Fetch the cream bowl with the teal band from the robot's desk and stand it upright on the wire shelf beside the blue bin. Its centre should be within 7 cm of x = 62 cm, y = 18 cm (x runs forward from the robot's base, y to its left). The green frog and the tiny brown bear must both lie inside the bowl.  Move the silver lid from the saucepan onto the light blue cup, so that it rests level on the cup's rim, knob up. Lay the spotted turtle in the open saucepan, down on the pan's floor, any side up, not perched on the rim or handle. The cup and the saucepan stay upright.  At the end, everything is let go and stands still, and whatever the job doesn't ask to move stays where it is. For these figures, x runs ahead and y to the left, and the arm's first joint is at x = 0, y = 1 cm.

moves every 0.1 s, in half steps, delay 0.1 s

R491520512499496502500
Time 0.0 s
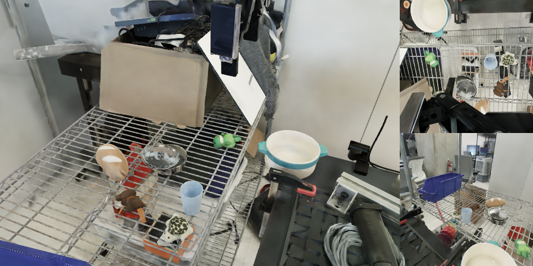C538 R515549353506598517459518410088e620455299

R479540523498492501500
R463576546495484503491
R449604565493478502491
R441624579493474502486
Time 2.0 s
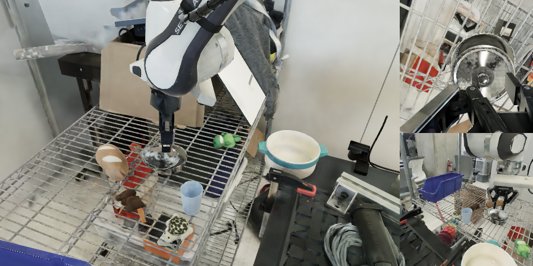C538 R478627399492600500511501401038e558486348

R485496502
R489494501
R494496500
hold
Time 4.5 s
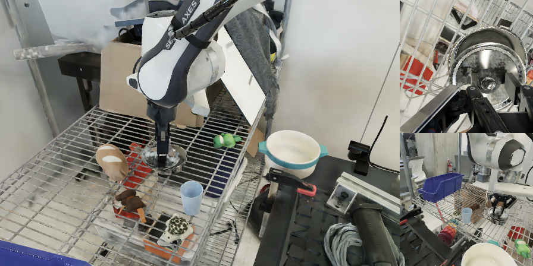C538 R476634399492600497512498401038e555493351

R495500503
hold
hold
hold
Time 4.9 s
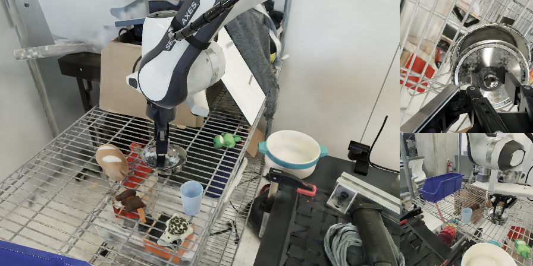C538 R475634399491600498512499401038e555493351

hold
hold
R502500499500500500462
R502500499500500500462
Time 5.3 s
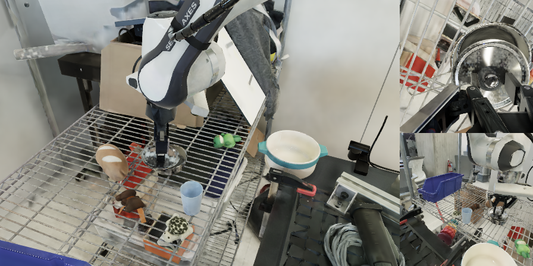C538 R475634399491600498512499401037e555493351

R502500499500500500464
R502500499500500500475
R502500499500500500482
R502500499500500500483
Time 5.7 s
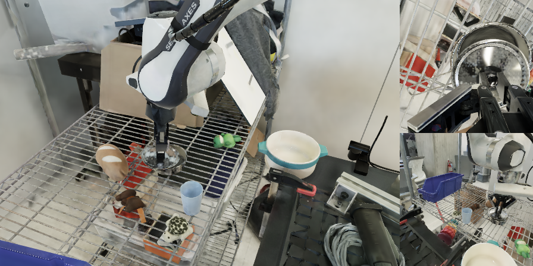C538 R475634399490600498512499401017e555493351

R502500499500500500483
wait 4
R507480496500496500490
R510458492501492498490
R525436468501486496490
R540416445502480494490
R559414412503474490490
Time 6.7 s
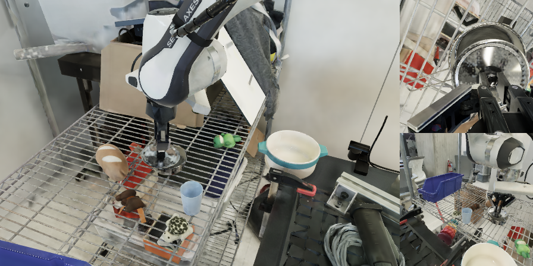C538 R475631397490599498516500401017e556490350

R573418391503470488490
R583432378504468486490
R589442373506466487490
R585454380507468489490
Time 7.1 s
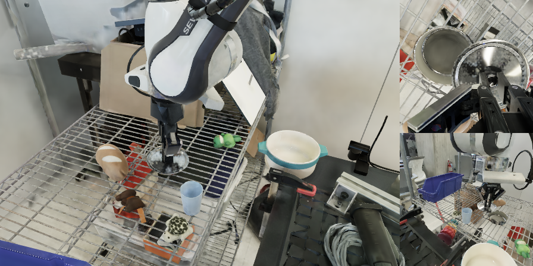C538 R483623382494600497530499405017e562479343

R578460389506470491490
R562474417506476493490
R547486440507480496490
R528490472507486498490
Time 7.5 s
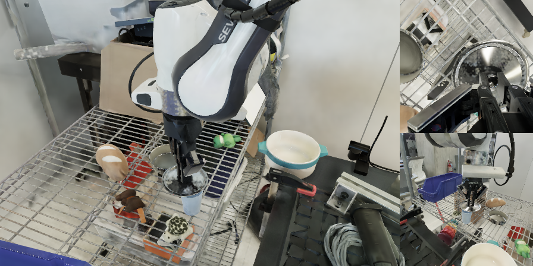C538 R493621364499600497544498410017e567471335

R514490494506492500490
R503486505504496499490
R497482512
R497482512
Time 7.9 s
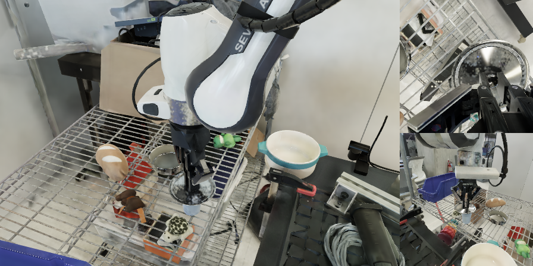C538 R496621360500600498547498412017e568470333

R497482512
R497484512
R500488508
R501494504
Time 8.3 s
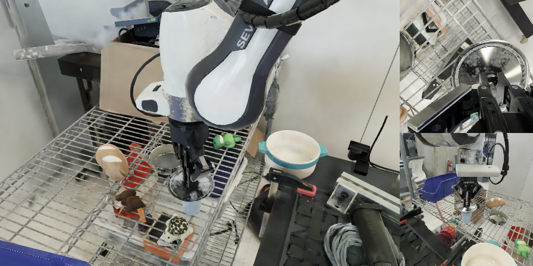C538 R496620362499600499548500412017e569469332

hold
hold
hold
hold
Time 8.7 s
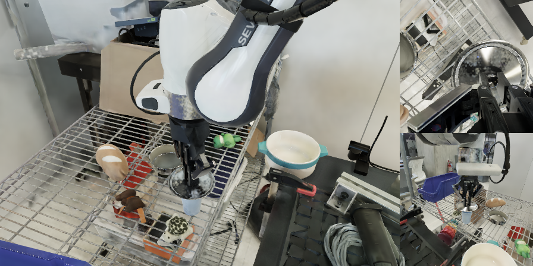C538 R496619362500600500548500413017e570469332

hold
hold
hold
hold
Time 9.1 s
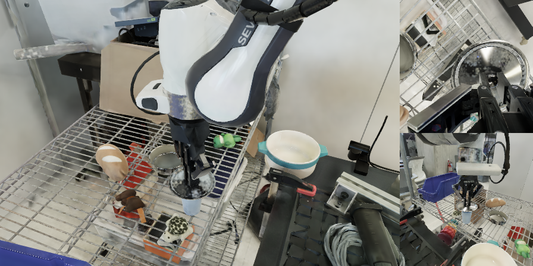C538 R496619362500600500548499412017e569469332

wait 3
R499512502
R498518501
R496524501
R494526500
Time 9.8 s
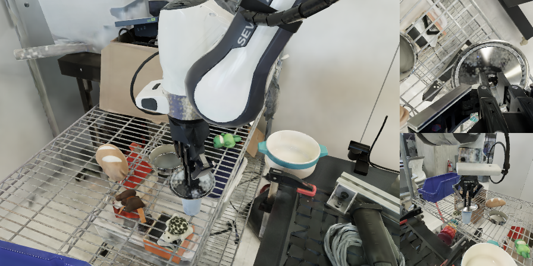C538 R496620362501600500548499412017e569469332

R494528500
R494528500
R492526500
R491520502
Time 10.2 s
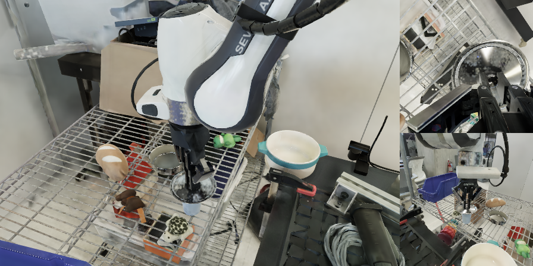C538 R497622362502600499548498412017e568470333

R489514501
R489510501
R489508501
R491508502
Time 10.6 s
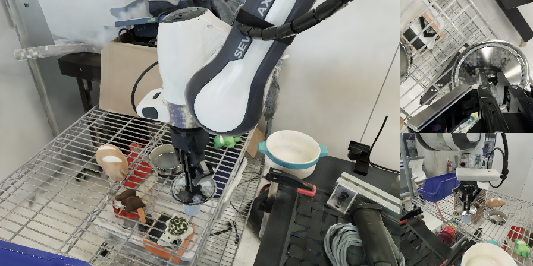C538 R497623362502600499548498412017e567471334

R493508502
R496506501
R498504501
hold
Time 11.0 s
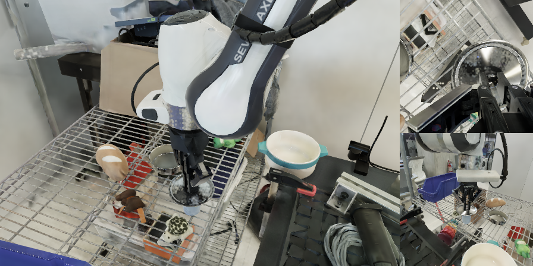C538 R496624362501600500548499412017e566472334

hold
hold
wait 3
R502498499500500500521
R502498499500500500521
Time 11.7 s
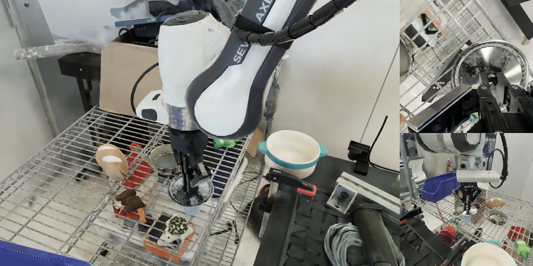C538 R495624362500600500548500412017e566472334

R502498499500500500521
R502498499500500500513
hold
hold
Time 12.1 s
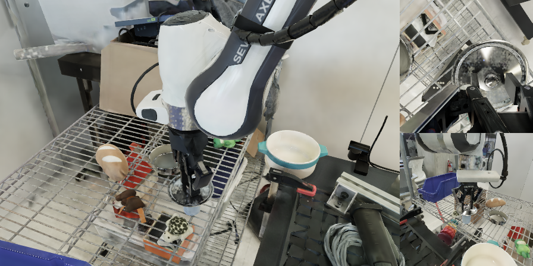C538 R495624362500600500548500412038e566472334

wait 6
R502486499
R502474499
R501458498503498497500
R504446495504494493500
R491444466510488486512
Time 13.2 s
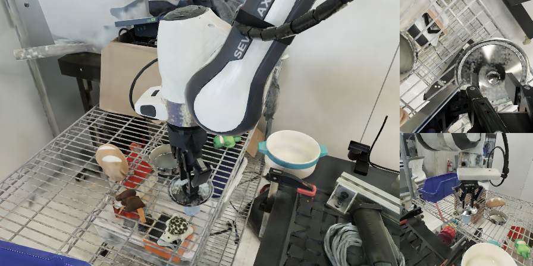C538 R495622363500600501548501412038e567471333

R475448441514482479512
R450480410518476472521
R433510395521472468511
R443558418523470467520
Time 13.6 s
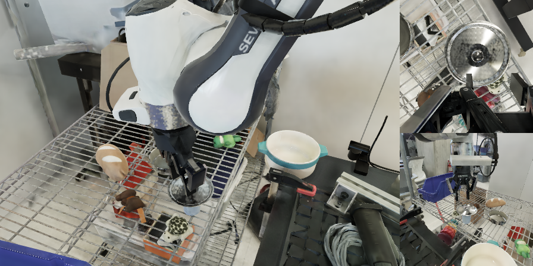C538 R491615353509599509557502418055e567469327

R460600450523472467512
R482614491518478472515
R495610519515484477507
R497574528509490484505
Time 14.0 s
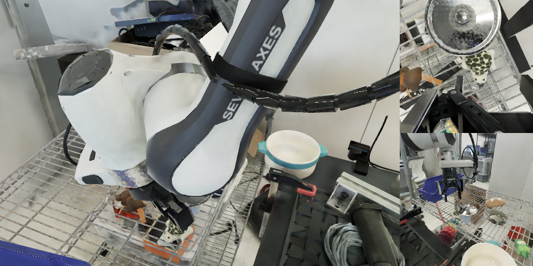C538 R487625342520595522569502428074e556476322

R494542523507496489500
R490516514504498493500
R490504506
R491502502
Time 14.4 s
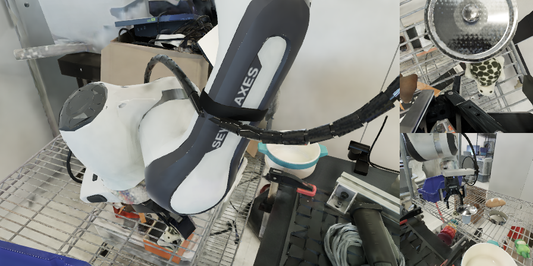C538 R487632345523594525571501430076e550481323

R495504503
R496506501
R498508501
R499508502
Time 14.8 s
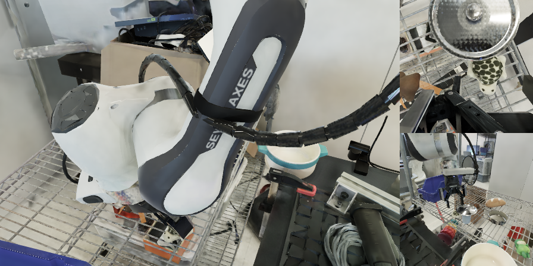C538 R487632346525593526571500430076e550482322

R500504500
hold
hold
hold
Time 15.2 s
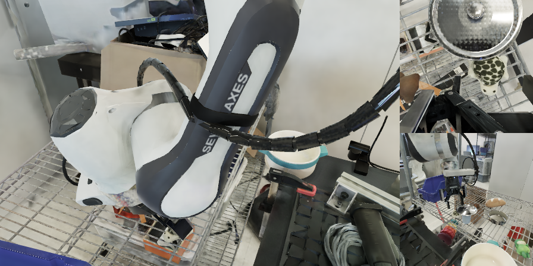C538 R486633346525593526572500430076e549483323

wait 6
R505514505
R508526508
R509536513
R507542512
R502534509
R498532508
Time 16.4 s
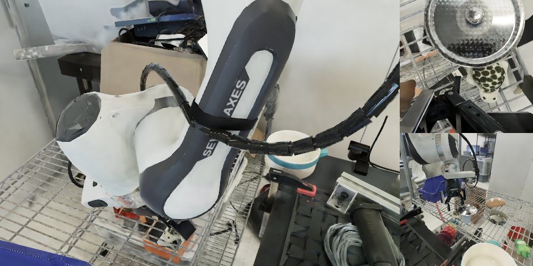C538 R489635347527593526571499430076e548484323

R496528507
R496528507
R498530508
R498532508
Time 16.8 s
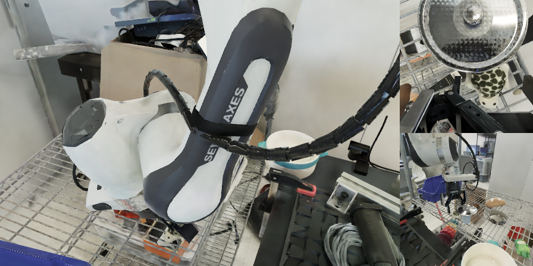C538 R490638347527593525571498430076e547486324

R498530508
R496524505
R495518505
R493514504500498506500
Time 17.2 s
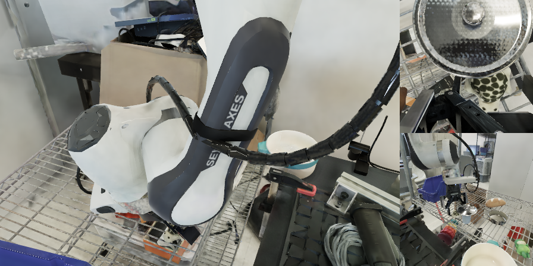C538 R490640348528593525571498430076e546487324

R493512504500500506500
R493512504
R497512503
R499508502
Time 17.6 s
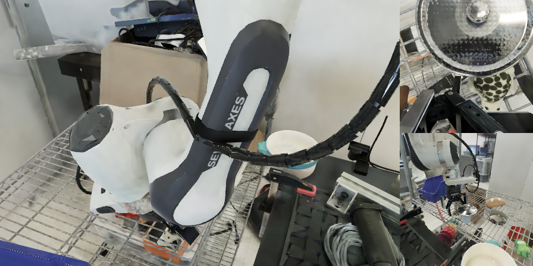C538 R490641348526593525572499431076e546487324

R500506500
hold
hold
hold
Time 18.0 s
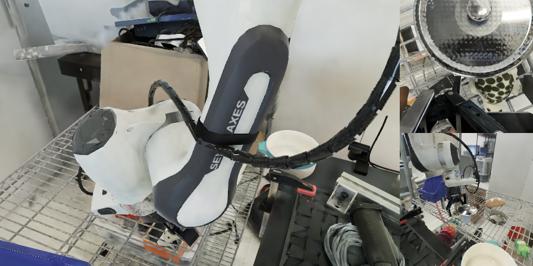C538 R489642349525593525571500430076e545488324

hold
hold
hold
R501498498500500500460
R501498498500500500460
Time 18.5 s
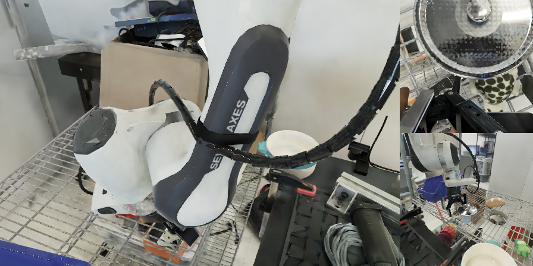C538 R489642349525593525571500430075e545488325

R501498498500500500460
R501498498500500500460
R502498499500500500460
R502498501500500500460
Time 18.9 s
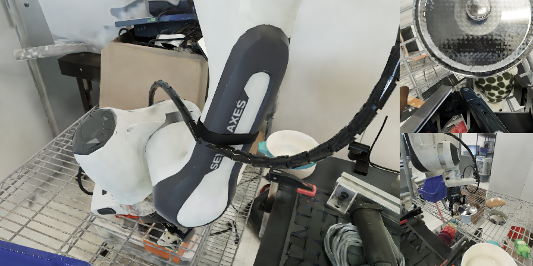C538 R489642348525593525571500430050e545488325

R502498501500500500460
R502498501500500500460
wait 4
R493480488
R484462475
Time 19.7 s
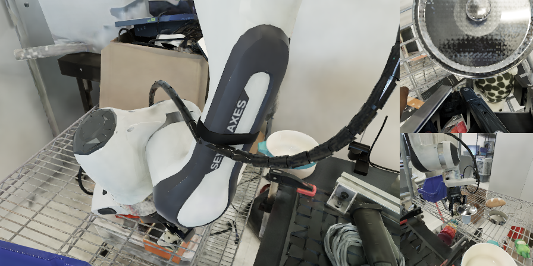C538 R489642348525594525571500430050e545487324

R470430457
R463404444
R456378449501504496490
R451364458501506496490
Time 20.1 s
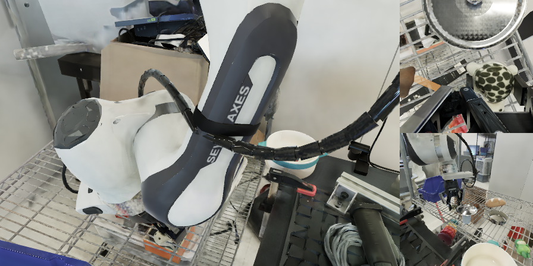C538 R485634343523594526572501431050e548484323

R458378511499508496490
R467400559497506495490
R484442603495504495490
R497478632493504494490
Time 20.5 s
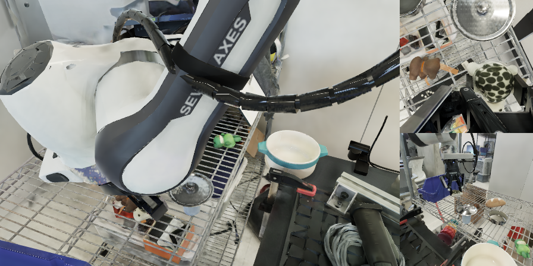C538 R478616345523593528570504428050e554477321

R507502641493504494490
R507514641493502494490
R500522637493502494490
R492528635493500496490
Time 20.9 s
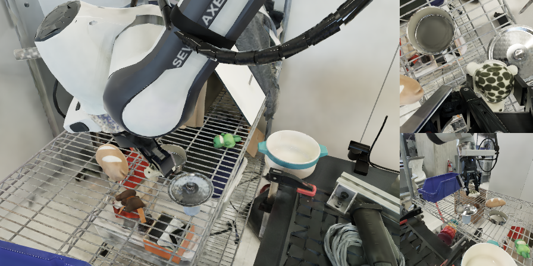C538 R481613368525593527568503426050e556478328

R488540634494500498490
R487550633494500498490
R484570620
R484588605
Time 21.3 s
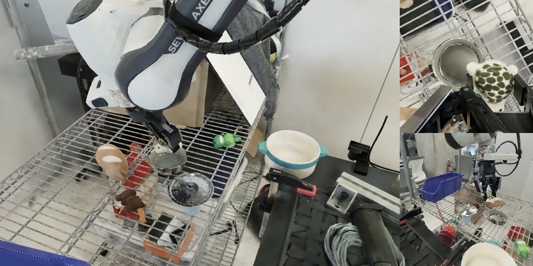C538 R483616389526593526566502425050e554483336

R479594571
R478592544496498499490
R476566520
R476540510
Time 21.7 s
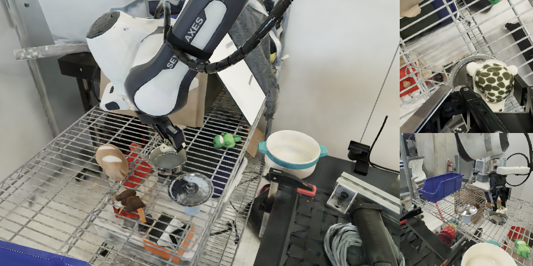C538 R484628400527593524565501424050e550492342

R477520508
R479510507
R484508504
R494508500
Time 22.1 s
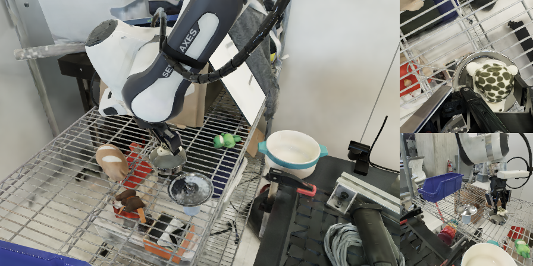C538 R481630401526593525566501425050e548495343

R499508496
R503504497
R505500497
R505496497
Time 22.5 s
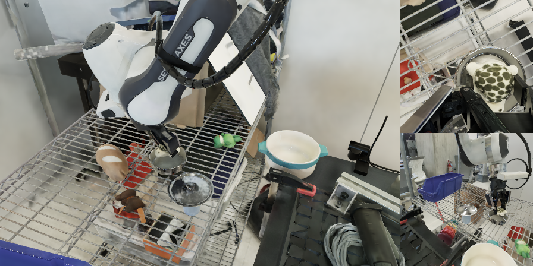C538 R480631401526593524566501425050e547496343

R504496499
R504496499
R502496499
R502496499
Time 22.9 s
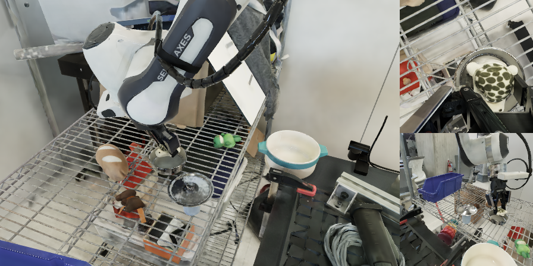C538 R480631401527593524566500425050e547496343

R502496499
R502496499
R502496499
R502496499
R501512498
R500522500
R500532500
R498538501
R495536503
R493534504
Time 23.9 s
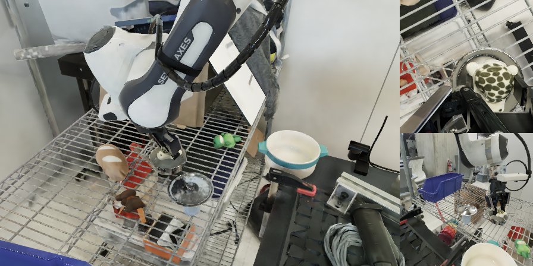C538 R481633400528593523566499425050e547497343

R491532504
R491532504
R491534504
R488534505
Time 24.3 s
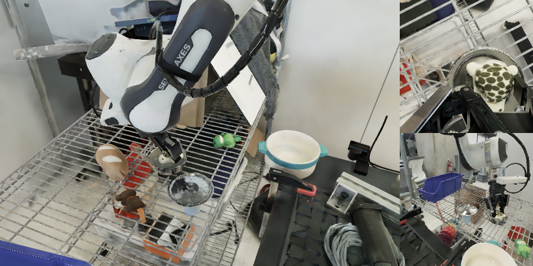C538 R482636400529593523566498425050e546499344

R488528505
R488522507
R488518507
R488516507
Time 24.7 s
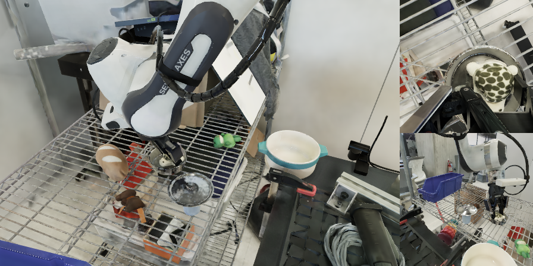C538 R482638400529593522566498425050e545500344

R488516507
R490514506
R493510504
R495506503
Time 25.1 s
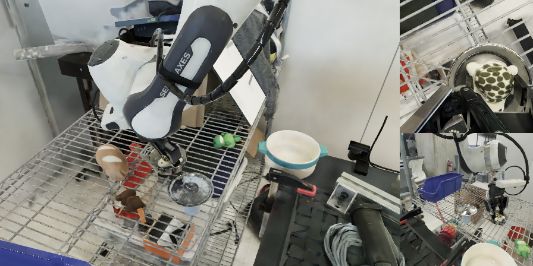C538 R481639400527594523566499425050e545501344

R497500503
R499498504
R501496504
R503498503
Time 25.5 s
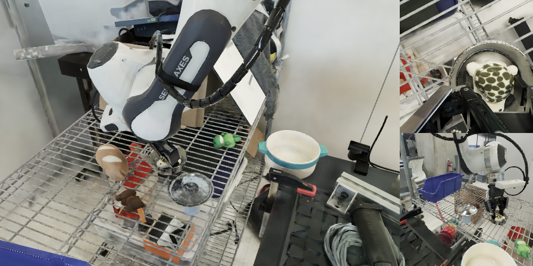C538 R480640400527593524566500425050e544502344

hold
hold
hold
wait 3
R502498499498500499514
